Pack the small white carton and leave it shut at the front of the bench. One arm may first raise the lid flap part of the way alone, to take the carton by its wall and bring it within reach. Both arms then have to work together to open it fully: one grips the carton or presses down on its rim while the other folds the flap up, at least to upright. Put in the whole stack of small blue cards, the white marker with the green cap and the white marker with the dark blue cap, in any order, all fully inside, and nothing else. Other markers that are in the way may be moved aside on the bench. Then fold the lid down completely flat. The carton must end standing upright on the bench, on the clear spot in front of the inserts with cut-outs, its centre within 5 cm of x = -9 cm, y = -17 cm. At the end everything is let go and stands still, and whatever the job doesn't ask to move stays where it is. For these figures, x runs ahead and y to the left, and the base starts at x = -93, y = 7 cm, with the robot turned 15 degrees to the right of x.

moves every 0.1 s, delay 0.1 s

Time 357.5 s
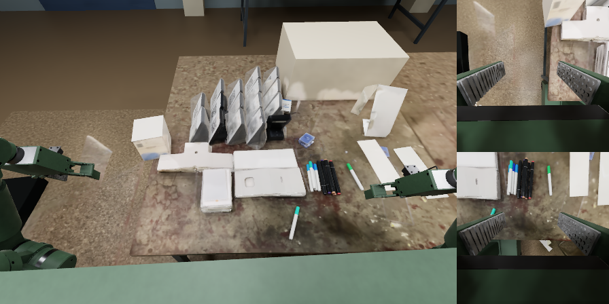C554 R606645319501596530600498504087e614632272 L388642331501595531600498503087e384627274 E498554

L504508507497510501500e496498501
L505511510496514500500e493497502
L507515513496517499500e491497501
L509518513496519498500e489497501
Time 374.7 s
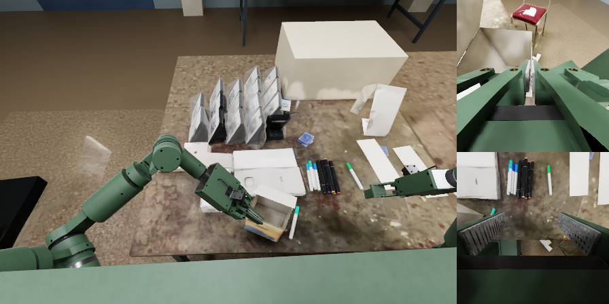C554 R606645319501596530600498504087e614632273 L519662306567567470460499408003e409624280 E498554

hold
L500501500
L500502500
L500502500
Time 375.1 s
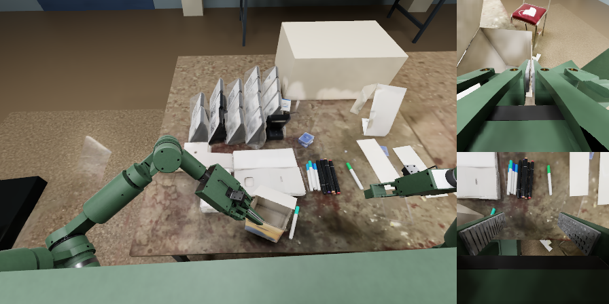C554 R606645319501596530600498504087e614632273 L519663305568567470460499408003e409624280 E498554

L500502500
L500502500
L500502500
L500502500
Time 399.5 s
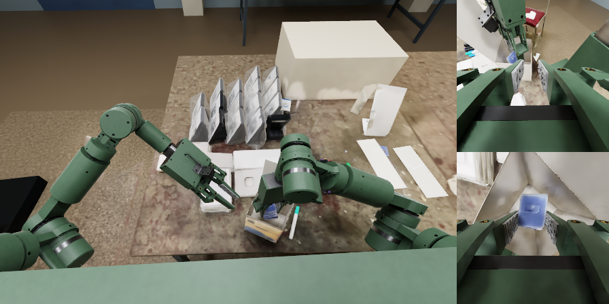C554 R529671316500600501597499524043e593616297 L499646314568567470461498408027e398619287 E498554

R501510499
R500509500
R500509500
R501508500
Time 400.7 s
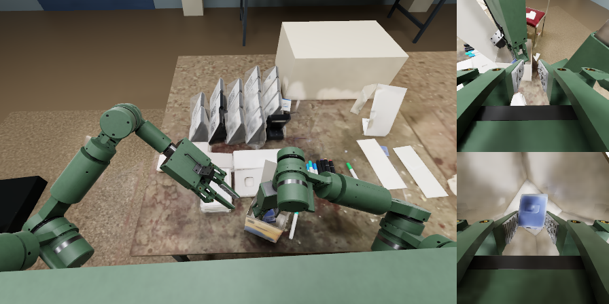C554 R529681316500600501597499524043e595619294 L499646314568567470461498408027e398619287 E498554

R500503500
R500503500
R500503500
R500502500
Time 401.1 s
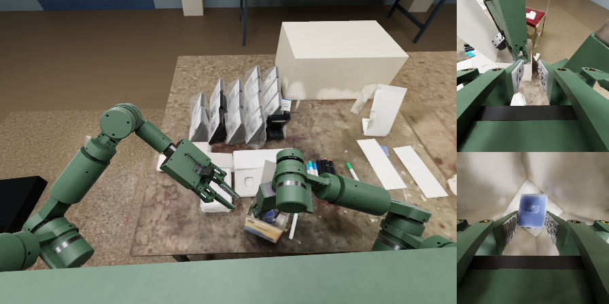C554 R529682316500600501597499524043e596619294 L499646314568567470461498408027e398619287 E498554

R500502500
R500502500
R501502499
R501502499
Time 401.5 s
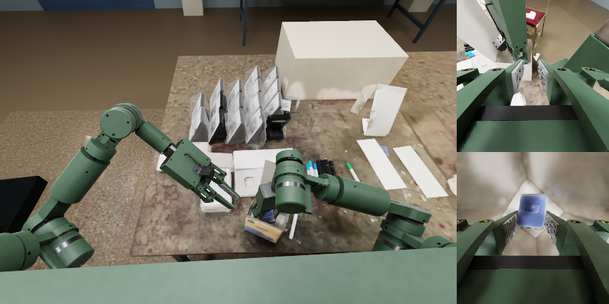C554 R529683316500600501597499524043e596620293 L499646314568567470461498408027e398619287 E498554

R500502500
R500502500
R500502500
R500502500
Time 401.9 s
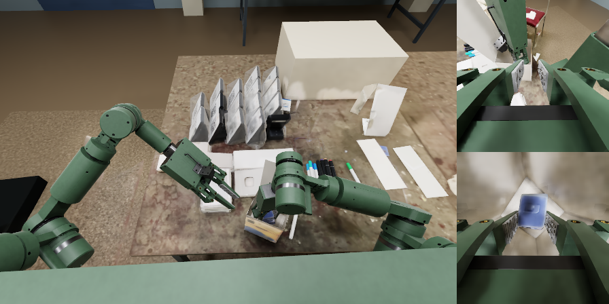C554 R529684316500600501597499524043e596620293 L499646314568567470461498408027e398619287 E498554

R500502500
hold
hold
hold
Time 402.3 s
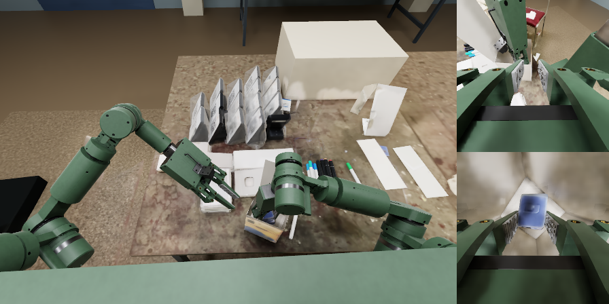C554 R529685316500600501597499524043e596620293 L499646314568567470461498408027e398619287 E498554

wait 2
R500500500500500500514
R500500500500500500508
R500499500500500500505
hold
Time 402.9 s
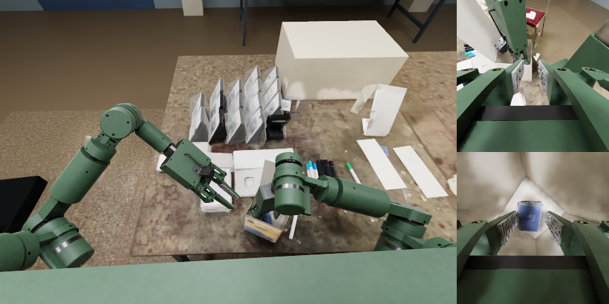C554 R529685316500600501597499524051e596620293 L499646314568567470461498408027e398619287 E498554

hold
hold
R500494500
R500488500
R500485500
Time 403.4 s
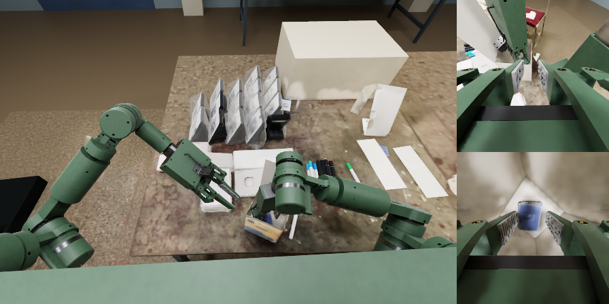C554 R529682316501600501597499524051e596619294 L499646314568567470461498408027e398619287 E498554

R499485500
R499486500
R499486500
R499487500
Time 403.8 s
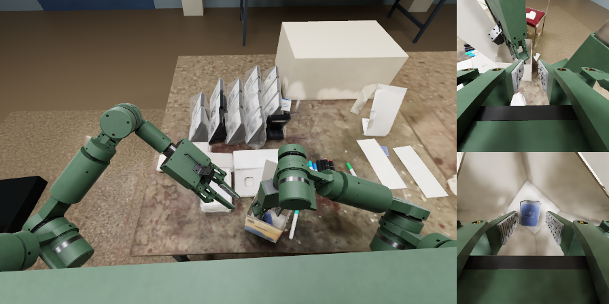C554 R529677316501600501597499524051e595618295 L499646314568567470461498408027e398619287 E498554

R500487500
R500487501
R499486501
R499485500
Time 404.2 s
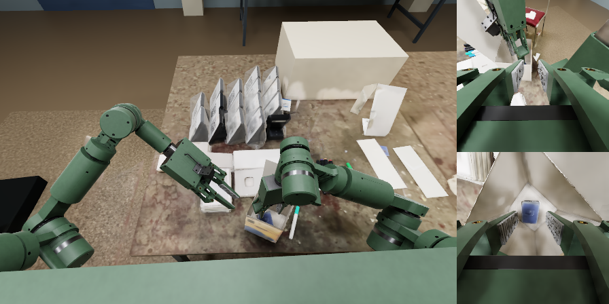C554 R529671316501600501597499524051e593616297 L499646314568567470461498408027e398619287 E498554

R499486500
R499486500
R500487500
R500487500
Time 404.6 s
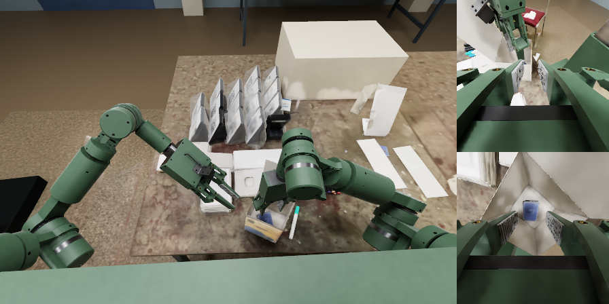C554 R529666316501600501597499524051e592615298 L499646314568567470461498408027e398619287 E498554

R499486500
R499485500499500501500
R499486500
R500486501
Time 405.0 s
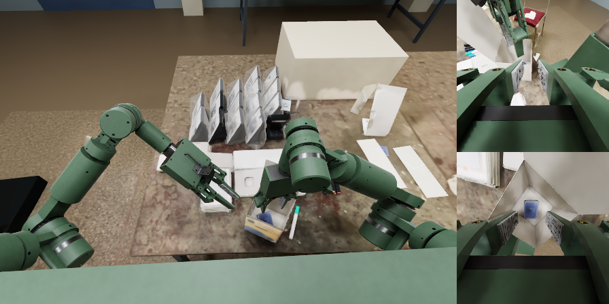C554 R529660316500600500597500524051e590613300 L499646314568567470461498408027e398619287 E498554

R500486501
R499487500
R499493500
hold
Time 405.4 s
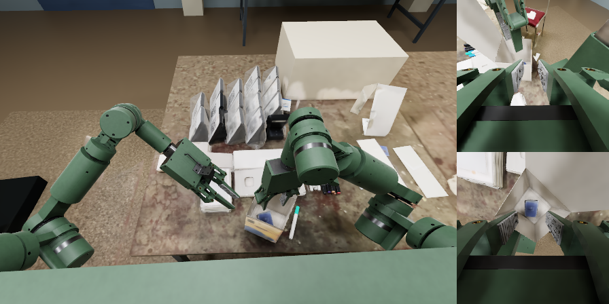C554 R529654316500600500597500524051e588611302 L499646314568567470461498408027e398619287 E498554

hold
hold
R505499496498500502500e508503498
R519495489494499509500e529512492
R537489483492499516500e554521483
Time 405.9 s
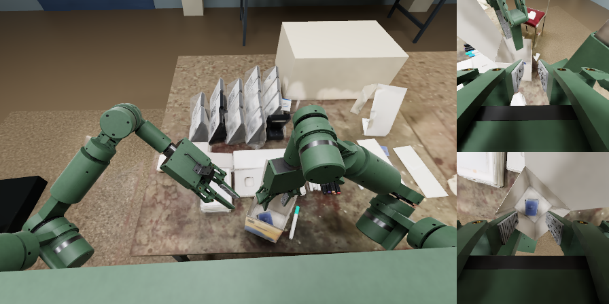C554 R531653314496600497597505525051e593612300 L499646314568567470461498408027e398619287 E498554

R551484480495500518500e567523474
R558480480499500517500e569519466
R554484484503500511500e558511468
R535490490504500506500e536505477
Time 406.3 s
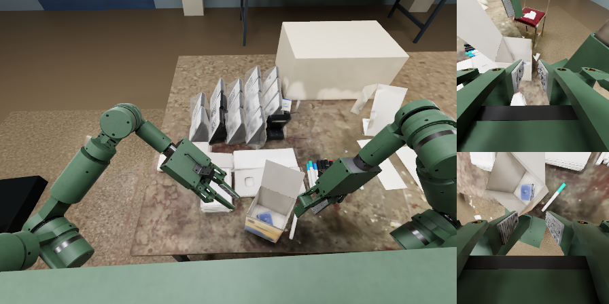C554 R553646306472596492592530526051e617620291 L499646314568567470461498408027e398619287 E498554

R515496496e514501491
R503499499
hold
hold
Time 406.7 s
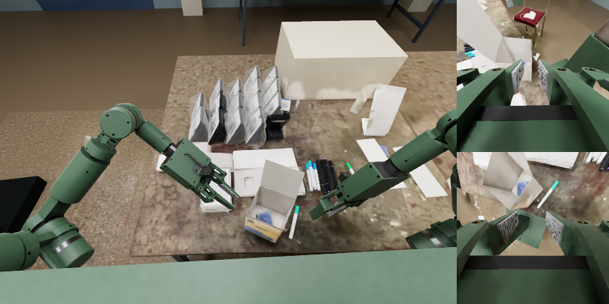C554 R559645305468595494591532526051e626621286 L499646314568567470461498408027e398619287 E498554

hold
R501502504e503499500
R502509515499501500500e510496499
R507519529499503499500e518493497
R517531544500504498500e526489495
R531541557502505497500e531486493
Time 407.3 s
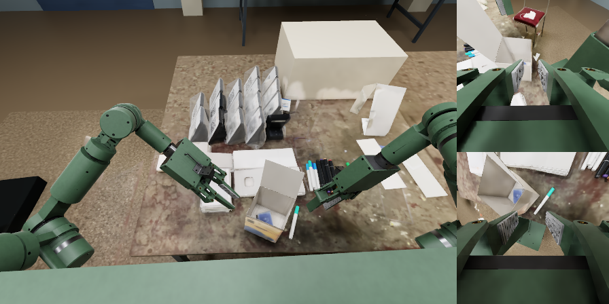C554 R561651314468595494592532524051e631619285 L499646314568567470461498408027e398619287 E498554

R552548565505506494500e533484491
R573553569507507490500e534482489
R590551564509505488500e531481489
R602546556509504486500e529481487
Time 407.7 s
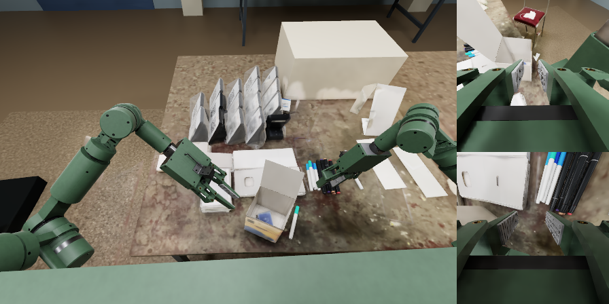C554 R585672344478597506596521519051e645612282 L499646314568567470461498408027e398619287 E498554

R599535541507503486500e523483490
R582522527505501488500e517487491
R553512514503501492500e510492494
R518504504e504497497
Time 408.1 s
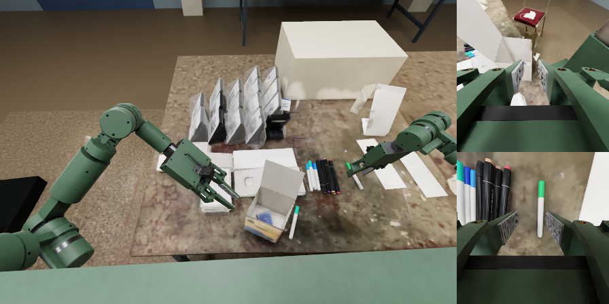C554 R622685361496599517599501517051e654606278 L499646314568567470461498408027e399619287 E498554

R503501500
R500499500
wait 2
R500503500500499500495
R500505500500499500495
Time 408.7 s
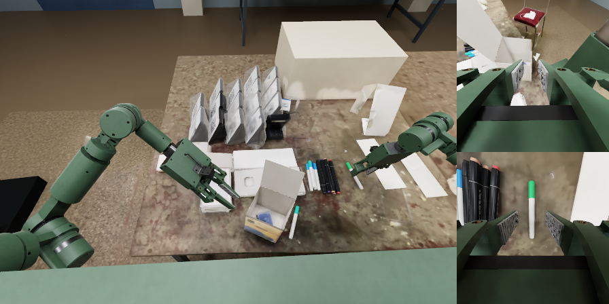C554 R625686362498598517599499517050e655605278 L499646314568567470461498408027e399619287 E498554

R500505499500500501489
R499504499500500501489e506492500
R500504500500500500489e506490501
R502503500500500499489
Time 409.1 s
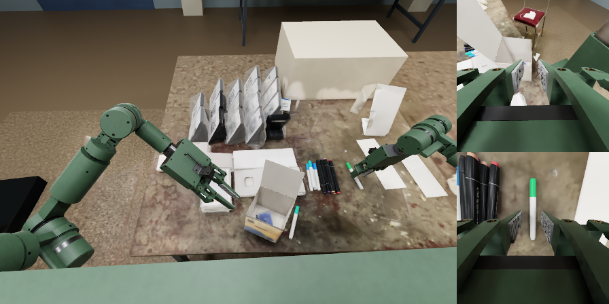C554 R625689362496598517598500517033e656604277 L499646314568567470461498408027e399619287 E498554

R500503500500500500491
R500503500500500500494
R500503499e504492501
R500503500e505490502
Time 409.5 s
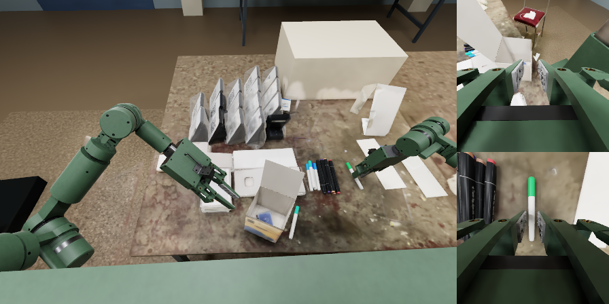C554 R625690362497598517598500517020e656603278 L499646314568567470461498408027e399619287 E498554

hold
R500501500
R500501500
R500502500
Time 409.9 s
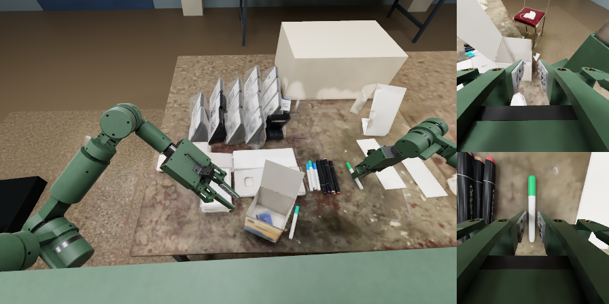C554 R625691362497598518598500517020e657601278 L499646314568567470461498408027e399619287 E498554

R500502500e504492501
R500502500e505491502
R501501500
R500502500
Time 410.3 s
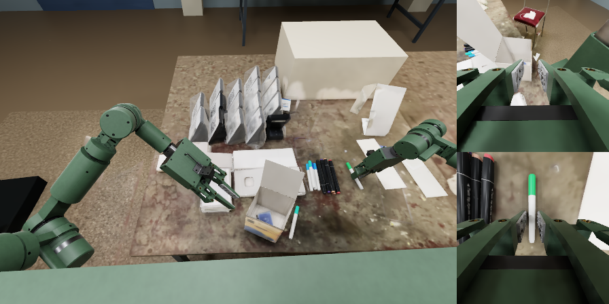C554 R625692362497598517598500518020e658599279 L499646314568567470461498408027e399619287 E498554

hold
R500502500
Re503493501
Re504492501
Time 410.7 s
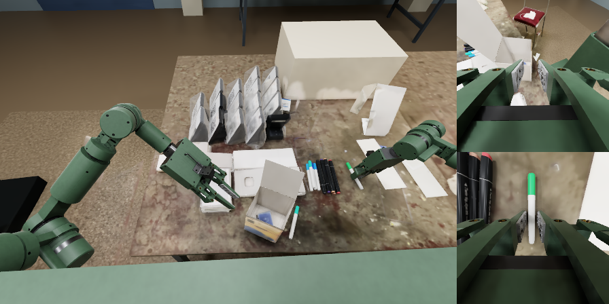C554 R624693362497598517598500518020e658599279 L499646314568567470461498408027e399619287 E498554

R502499500
hold
hold
hold
R500499500500500500487
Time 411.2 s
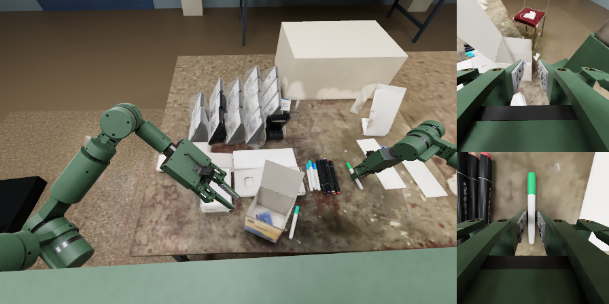C554 R625693362497598518598500518020e659598279 L499646314568567470461498408027e399619287 E498554

R500499500500500500487
R500500500500500500492
hold
hold
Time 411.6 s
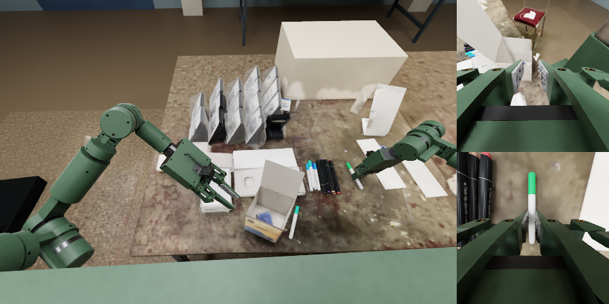C554 R625693362497598517598500518011e659597279 L499646314568567470461498408027e399619287 E498554

hold
R500493500
R500487500
R500486501
R500486501
R500491501
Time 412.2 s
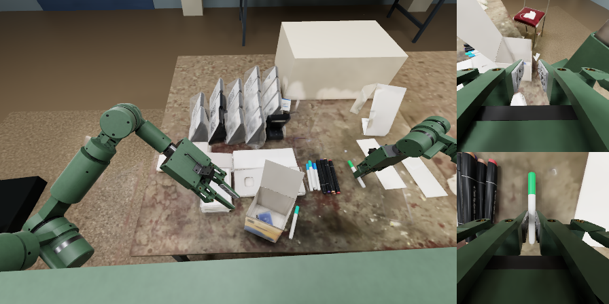C554 R625688361497598517598500518011e660596280 L499646314568567470461498408027e399619287 E498554

R500497501e503493501
Re503494501
hold
hold
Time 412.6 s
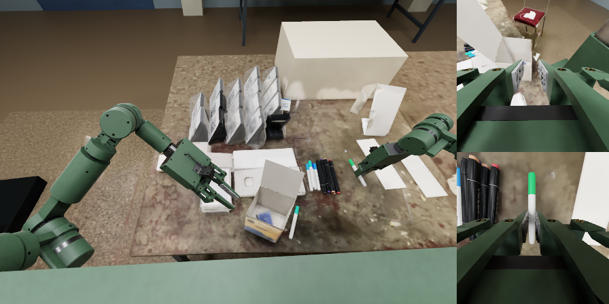C554 R625687362497598517598500518011e660594280 L499646314568567470461498408027e399619287 E498554

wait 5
R492498497499500501500e499500500
R470493490497500504500e496503504
R443486479495500508500e490508508
R423478468492500510500e485511512
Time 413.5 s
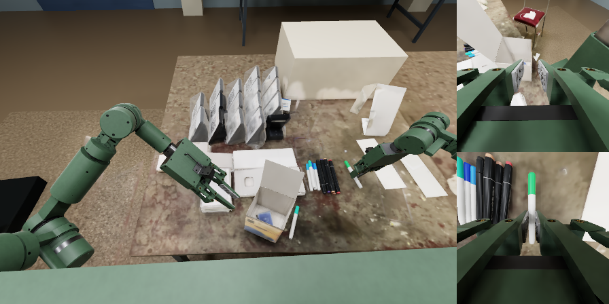C554 R616685358493599514598505517011e658595282 L499646314568567470461498408027e399619287 E498554

R413470456489498510500e479513516
R412461445489496509500e475515517
R420454435489495507500e473516517
R436453433490494504500e470515517
